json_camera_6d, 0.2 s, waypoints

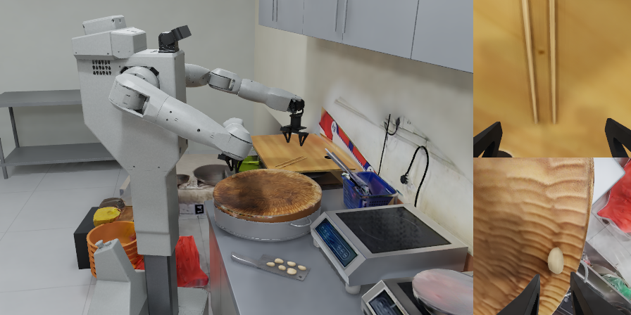R -10 57 2077, 0 94 35, -81 -20 55, 27. L 320 -83 2369, -1 95 31, -68 -23 69, 89. Camera 935, 0 -94 -34
{"right": {"position": [-0.010, 0.057, 2.077], "rotation": [-0.588, 0.280, -0.759, -0.809, -0.203, 0.551], "gripper": 0.027}, "left": {"position": [0.320, -0.083, 2.369], "rotation": [-0.733, 0.208, -0.648, -0.681, -0.235, 0.694], "gripper": 0.089}}

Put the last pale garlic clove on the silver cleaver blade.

{"right": {"position": [-0.011, 0.063, 2.079], "rotation": [-0.591, 0.280, -0.756, -0.806, -0.208, 0.554], "gripper": 0.028}, "left": {"position": [0.320, -0.083, 2.369], "rotation": [-0.733, 0.208, -0.647, -0.680, -0.236, 0.694], "gripper": 0.090}}
